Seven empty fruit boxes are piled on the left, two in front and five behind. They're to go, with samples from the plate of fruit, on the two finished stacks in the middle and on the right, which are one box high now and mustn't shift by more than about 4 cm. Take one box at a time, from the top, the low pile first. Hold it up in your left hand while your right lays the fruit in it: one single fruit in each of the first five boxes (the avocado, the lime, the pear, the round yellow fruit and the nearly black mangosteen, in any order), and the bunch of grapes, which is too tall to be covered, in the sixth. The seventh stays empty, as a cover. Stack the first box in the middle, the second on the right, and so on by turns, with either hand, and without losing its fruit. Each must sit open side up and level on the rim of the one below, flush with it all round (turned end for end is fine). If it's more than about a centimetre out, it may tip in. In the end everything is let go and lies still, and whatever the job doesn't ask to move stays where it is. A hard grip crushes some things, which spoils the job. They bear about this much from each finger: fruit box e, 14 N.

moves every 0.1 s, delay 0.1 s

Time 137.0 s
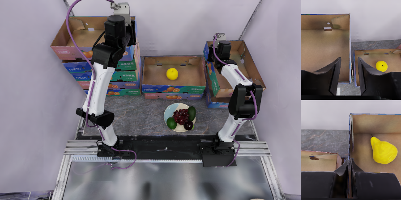C561 R591682436499540592600502500004 L472613403507524597600501493036

R508517502500504500497
R508523499498504500497
R508526497496504500497
R508526496496504500497
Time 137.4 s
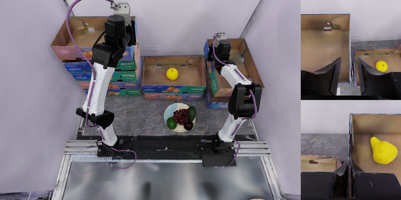C561 R591682438500537593600501500004 L472613403507524597600501493036

R507525496497503501497
R507525496497503501497
R507522496497503501497
R507518496497503501497
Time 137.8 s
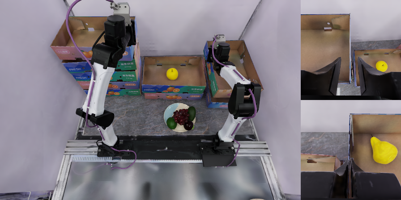C561 R592685438500537593600501499004 L472613403507524597600501493036

R507516496497503501497
R507516495497503501497
R507516495497503501497
R506516495497503501497
